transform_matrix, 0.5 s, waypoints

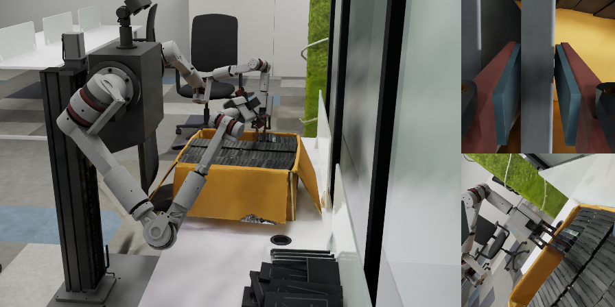R 432 4 462, 34 94 -10, 57 -29 -77, 76. L 416 458 186, -4 -31 -95, -100 -4 6, 19. Camera 519 -1712 919, -10 93 -34, 99 10 0
right matrix: 0.749 0.571 0.336 0.432 -0.200 -0.289 0.936 0.004 0.631 -0.769 -0.102 0.462; gripper: 0.076
left matrix: 0.060 -0.997 -0.041 0.416 -0.949 -0.044 -0.313 0.458 0.311 0.058 -0.949 0.186; gripper: 0.019

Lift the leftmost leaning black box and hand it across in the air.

right matrix: 0.940 0.002 0.341 0.432 -0.339 -0.102 0.935 0.004 0.037 -0.995 -0.095 0.463; gripper: 0.078
left matrix: 0.060 -0.997 -0.045 0.416 -0.949 -0.043 -0.313 0.459 0.310 0.062 -0.949 0.188
